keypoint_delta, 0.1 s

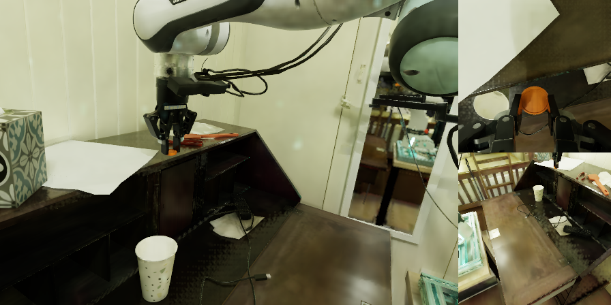R -123 200 667, 0 100 4, 68 -3 73, 30. Camera 495, 3 28 96, 99 -10 0

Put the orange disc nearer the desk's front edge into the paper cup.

R514503451517498515476502472
